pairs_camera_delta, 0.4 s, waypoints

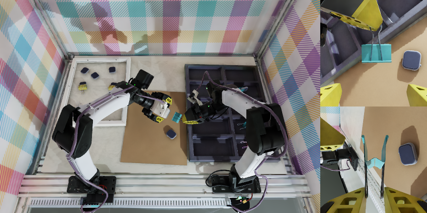R 112 63 926, -81 46 36, 51 26 82, 17. L 23 18 926, 71 38 60, -46 89 -2, 70. Camera 960, -1 -51 -86

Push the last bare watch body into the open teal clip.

R: position x=+53 y=-46 z=+42 rotation rx=+17.7 ry=-9.6 rz=-12.1 grip=-17 | L: position x=-6 y=+54 z=+51 rotation rx=-19.1 ry=-9.8 rz=+18.5 grip=-1
